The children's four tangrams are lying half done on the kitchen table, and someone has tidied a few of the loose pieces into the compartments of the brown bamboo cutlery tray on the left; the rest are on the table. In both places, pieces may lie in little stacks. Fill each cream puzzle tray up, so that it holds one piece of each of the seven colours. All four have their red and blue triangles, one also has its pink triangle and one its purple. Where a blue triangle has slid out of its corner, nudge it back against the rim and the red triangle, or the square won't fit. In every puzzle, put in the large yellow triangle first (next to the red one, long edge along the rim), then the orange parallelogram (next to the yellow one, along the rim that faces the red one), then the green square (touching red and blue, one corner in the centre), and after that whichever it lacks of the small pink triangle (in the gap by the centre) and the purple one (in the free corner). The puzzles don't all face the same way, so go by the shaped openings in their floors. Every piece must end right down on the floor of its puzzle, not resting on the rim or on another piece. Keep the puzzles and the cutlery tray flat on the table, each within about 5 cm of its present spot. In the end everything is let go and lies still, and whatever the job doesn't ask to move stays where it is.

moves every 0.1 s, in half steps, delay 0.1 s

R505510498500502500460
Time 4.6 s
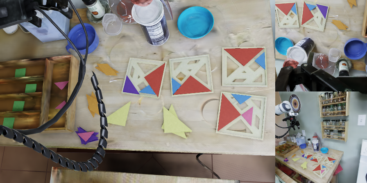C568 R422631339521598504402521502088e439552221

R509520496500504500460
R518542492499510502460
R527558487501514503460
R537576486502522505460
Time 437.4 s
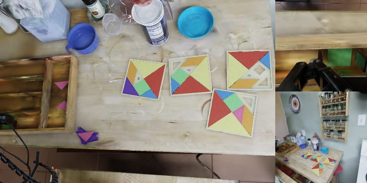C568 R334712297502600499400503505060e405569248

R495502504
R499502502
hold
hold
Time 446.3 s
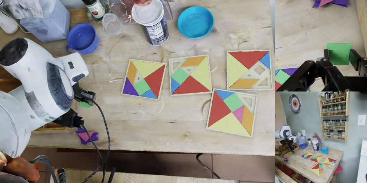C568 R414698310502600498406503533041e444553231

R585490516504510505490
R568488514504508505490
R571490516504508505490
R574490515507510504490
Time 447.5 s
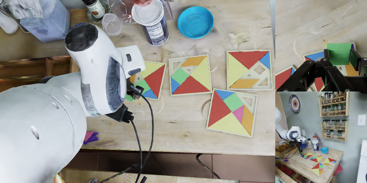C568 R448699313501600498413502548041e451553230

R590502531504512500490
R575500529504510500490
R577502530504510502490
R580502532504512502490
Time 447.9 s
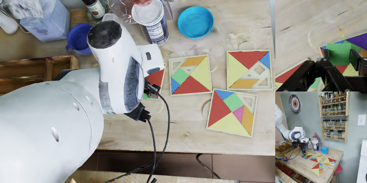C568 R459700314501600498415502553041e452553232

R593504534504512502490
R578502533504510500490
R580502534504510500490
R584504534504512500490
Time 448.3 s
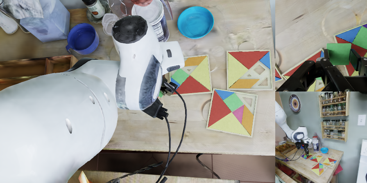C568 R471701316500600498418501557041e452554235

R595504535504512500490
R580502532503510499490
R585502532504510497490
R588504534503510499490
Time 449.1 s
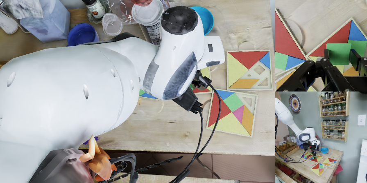C568 R494703320500600499424501566041e451558247

R595502531500510500490
R578500528502508501490
R580502529502508501490
R580502532501508503490
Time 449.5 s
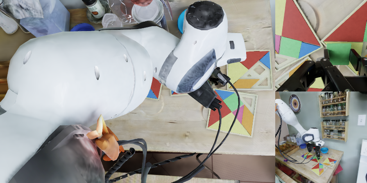C568 R506704321501600499428501569041e452560254

R590504535501508503490
R571502533501506503490
R572504534501506503490
R576504536501506503490
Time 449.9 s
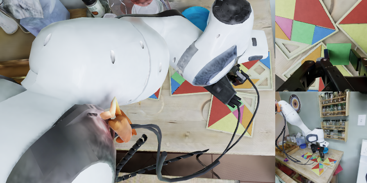C568 R518705323501600499430502572041e454564260

R573504537504506502490
R580504536504506502490
R577506535
R564504532
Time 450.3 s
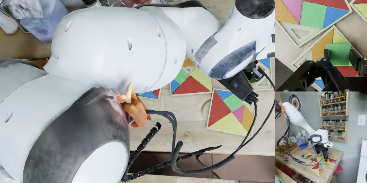C568 R529706324501600499433502574041e457568265

R557504533503502504490
R547504535
R541502533504502502490
R533502531
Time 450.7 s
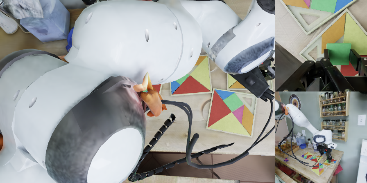C568 R537707325501600498434502575041e460572269

R527502530
R522502528
R520502527504502505490
R520502527504502505490
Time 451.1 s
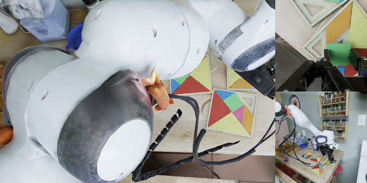C568 R541708326502600498435503576041e462574271

R515500526
R511502526
R507506524
R503504524
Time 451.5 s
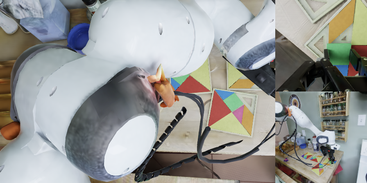C568 R543710327501600497435503576041e463575273

R503500524
R503496524
R503494524505498503490
R504492522505500503490
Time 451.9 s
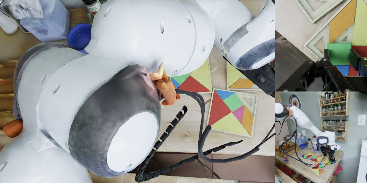C568 R543711327501600497435503576041e464576273

R502492522505500503490
R501494519
R501498512
R500500504
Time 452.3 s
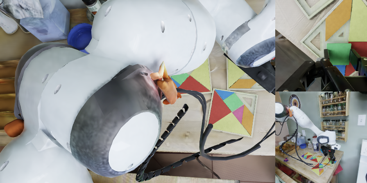C568 R544710329500600499435501576041e464576273

hold
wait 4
R500506500
R498512499
R498510499
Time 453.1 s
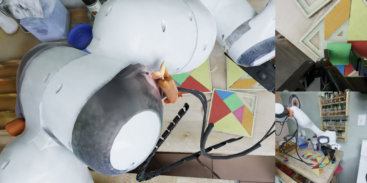C568 R544710330500600499435500576041e464577274

R501512498
R503510499
R504508500
R504504502
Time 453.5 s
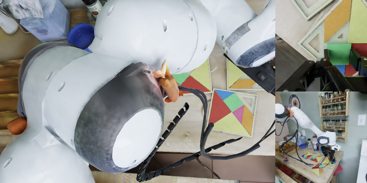C568 R543712329499600499435500576041e465577274

R505502503
R505500503
R505500503
R505502503
R504502502
R504502502
hold
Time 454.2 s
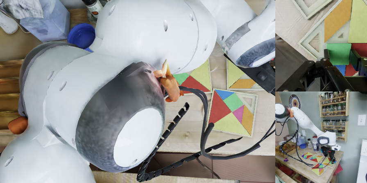C568 R543712329499600499435500576041e465578275

hold
hold
hold
hold
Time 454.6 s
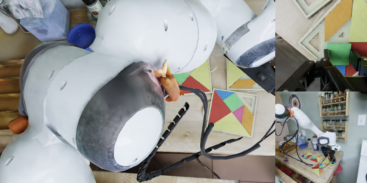C568 R544712330500600499435500576041e465578275

hold
R501502498
hold
hold
hold
hold
hold
R497500501
R497502501
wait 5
R500500500
R501500498
hold
hold
hold
hold
R500502500500500500514
R499502497500500500505
R499502497500500500505
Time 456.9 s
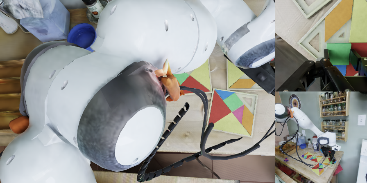C568 R544713330500600499435500576045e465578275

hold
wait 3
R500500496
R503500495
R504498493
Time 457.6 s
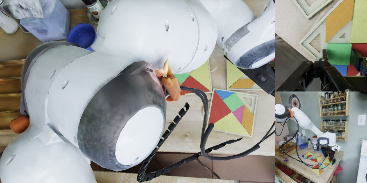C568 R544713329500600499435500576046e465578275

R504498493
R504498493
R502498496
hold
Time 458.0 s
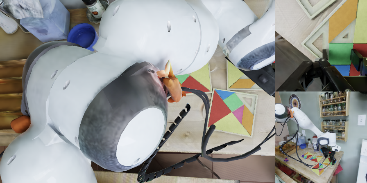C568 R545713328500600499435500576046e465578275

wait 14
R498500499
R498502499
R498504499
R498504499
R501504498
hold
hold
hold
R503494499
R500486500
R491476500
R482468499
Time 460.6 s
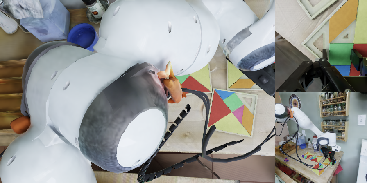C568 R545713328500600500435500576046e465578274

R454468498498502499500
R430470494498504499500
R412474491496508498500
R402478488495510497500
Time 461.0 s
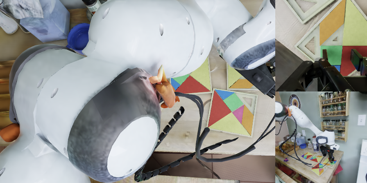C568 R539710330499600502435498576046e463574272

R410480486495512497500
R411482484495512497500
R414480483496514495500
R412480482496514495500
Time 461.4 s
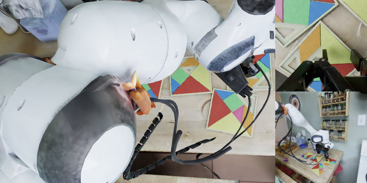C568 R524708330498600502438498578046e457569267

R434482483496512495500
R431482485497514496500
R431480485497516496500
R421480487497516496500
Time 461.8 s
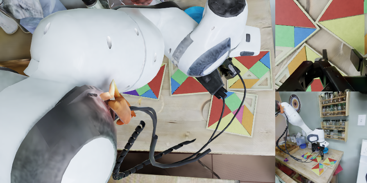C568 R512707330499600501441498581046e452565263

R438482489496514498500
R433482489496514498500
R431482490497516496500
R422480490497518496500
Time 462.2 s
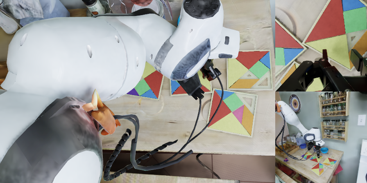C568 R500706329498600501445498583046e449562258

R439482492497514496500
R434482492497516496500
R434482492499518497500
R423482490499520497500
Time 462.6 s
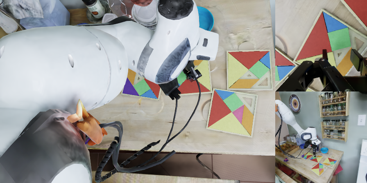C568 R488704329498600500449499586046e447560253

R441484491499516497500
R439484492499516497500
R435484494499518497500
R423484495499520497500
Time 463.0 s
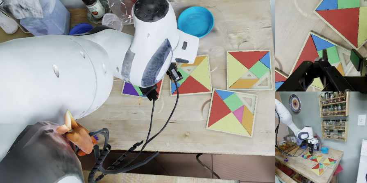C568 R477703329498600500454499589046e446558249

R441486496499516497500
R437486495499516497500
R432488495499518497500
R420488498499520497500
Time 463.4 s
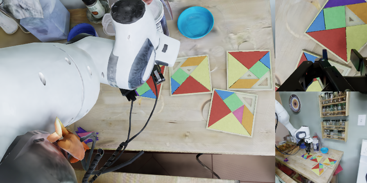C568 R466702329498600500460499592046e446557245

R436490497499516497500
R433490498498516495500
R431492497498518495500
R420490498499520497500
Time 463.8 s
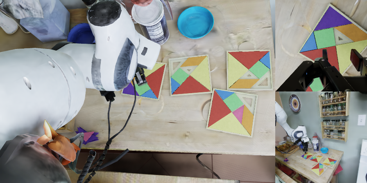C568 R454701329498600500465499594046e445556243

R437492498499516497500
R436492500499516497500
R435494499497518496500
R421494498497520496500
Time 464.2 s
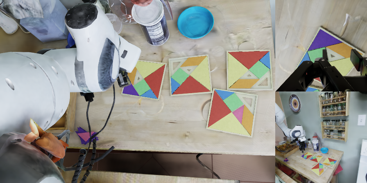C568 R442700328498600500471499596046e443556242

R439494499498516495500
R436494502498516495500
R433492502498516495500
R422490506498518495500
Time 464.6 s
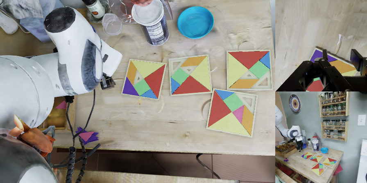C568 R430700328498600500476499597046e441556241

R439492508498516495500
R436492509498516495500
R433494510498516495500
R422496510497518494500
